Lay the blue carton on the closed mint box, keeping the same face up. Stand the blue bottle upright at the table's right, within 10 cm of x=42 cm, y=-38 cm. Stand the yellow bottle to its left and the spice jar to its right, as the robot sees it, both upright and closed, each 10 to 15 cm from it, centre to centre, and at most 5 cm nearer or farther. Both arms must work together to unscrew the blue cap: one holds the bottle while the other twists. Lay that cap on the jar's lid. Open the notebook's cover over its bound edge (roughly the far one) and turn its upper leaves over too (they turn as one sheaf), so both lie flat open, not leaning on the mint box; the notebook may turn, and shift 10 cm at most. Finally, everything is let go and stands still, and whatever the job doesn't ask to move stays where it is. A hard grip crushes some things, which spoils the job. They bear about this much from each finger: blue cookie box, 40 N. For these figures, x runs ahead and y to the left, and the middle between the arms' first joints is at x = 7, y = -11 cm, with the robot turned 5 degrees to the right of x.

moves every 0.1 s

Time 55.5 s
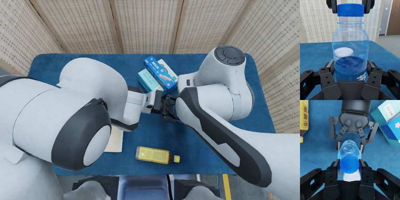C568 R542658309499600500499500600037e561542204 L542682309597517485485500401059e454565268

R500494499499484499490 L500498500
R500487499499492498490 L500498500
R500482499499496499490 L500498500
R500479499499497499490
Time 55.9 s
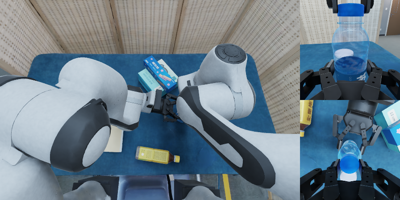C568 R542656309499600500491500600037e562542203 L542680310597517485485501401059e453565268

R500482498 L499502499
R500485498 L498505498
R499488498 L498508498
R499489499 L497509498
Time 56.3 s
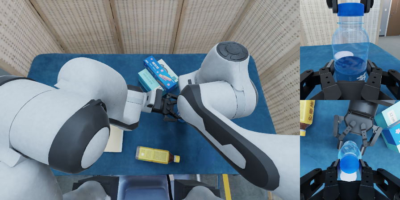C568 R542655309499600500490500599037e562542202 L542679309598516485484501401059e453565268

R499488499 L497508499
R499488499 L497508499
R500489500 L498507500
R500490501 L499507501
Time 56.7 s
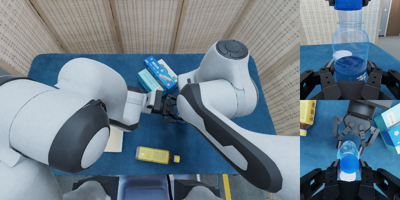C568 R541653310499600500488500599037e562543202 L542680308597516484484500401059e453565268

R502495499 L499506503
R504499497 L498505505
R504502497 L498503506
R502503498 L499502505
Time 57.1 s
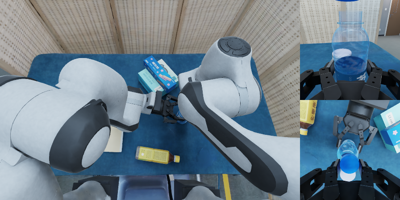C568 R542652309500600500488500599037e563543201 L542681308597517484484500401059e453565268

R501503498 L499501505
R500502499 L500500504
R500502499 L501500503
R500502499 L501500502
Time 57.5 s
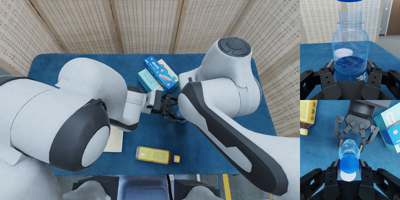C568 R542652309500600499489501599037e563543201 L542681309597517485485500401059e453565268

R500502499
hold
hold
hold
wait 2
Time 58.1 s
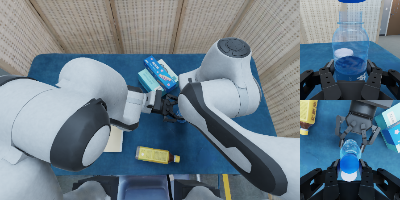C568 R542652309500600499489501599037e563543201 L542681309597517485485500401059e453565268

R504500501501502500490 L499500500500500500526
R509500501501503500490 L499500500500500500526
R521499502501506500490 L498500500500500500526
R532498503501509500490 L498499500500500500518
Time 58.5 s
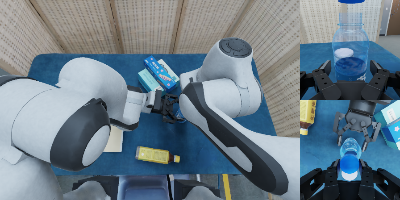C568 R544652309500600499492501600037e563543201 L542681309597517485485500401080e453565268

R541499503501512500490 L495498500500500500509
R545500502501513500490 L492496500
R545505501501514501490 L484491501
R543510501501514501490 L476486501
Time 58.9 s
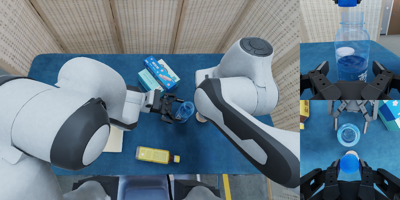C568 R557653310500600499506501600037e563543201 L540682311597518486486501401085e453565268

R539517502501513500490 L469481501
R535523503501512500490 L465476499
R527532504501509500490 L464473497
R521539504500506500490 L465472495497501499500
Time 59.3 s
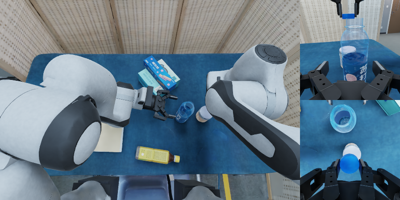C568 R566658310500600500517500599037e563543203 L531678314597519486486503401085e449563267

R515544504500503500490 L471475493497501499500
R512547504 L478478492496501499500
R509545504 L486483491496500499500
R508540504 L492486490496501499500
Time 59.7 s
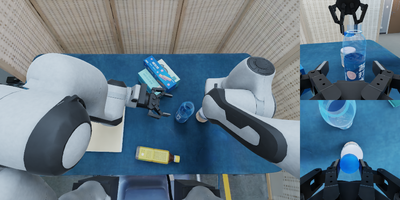C568 R569671309500600500519500598037e563542211 L525675314597519487486503401085e446560265

R506529505 L495489489497501499500
R505524505 L496489490497501499500
R504520505 L496490490497501499500
R503518505 L496490490497501499500
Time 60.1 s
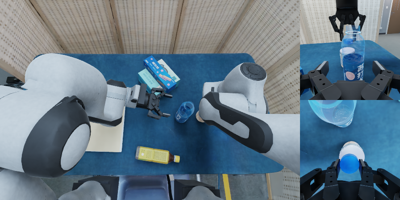C568 R570677310501600499519500598037e562543218 L525674313597518486485502401085e446560264

R502517504 L496491492497501499500
R502516504 L497493495
R502515504 L498496498
R502512504
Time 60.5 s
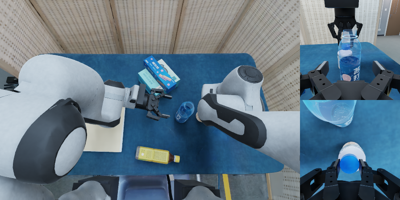C568 R570681310501600499519501598037e561543221 L524672312597517485485500401085e445558262

R502512504
R501512504
R501511504
R501510504
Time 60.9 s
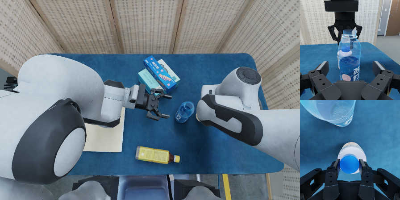C568 R570683310501600499519501598037e561543223 L524672311597517485485500401085e445558262

R501508504
R501506504
R501505504
R501504504
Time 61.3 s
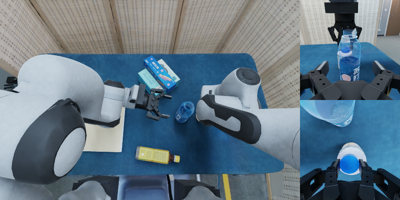C568 R570684310501600499519500598037e561543224 L524672311597517485485500401085e445558262

R501504503
R501503502
R500502502
hold
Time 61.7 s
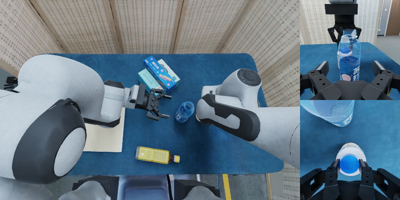C568 R570685310500600500519500598037e561544225 L524672311597517485485499401085e445558262

R500499502
R500499502
R500498502
R500499501
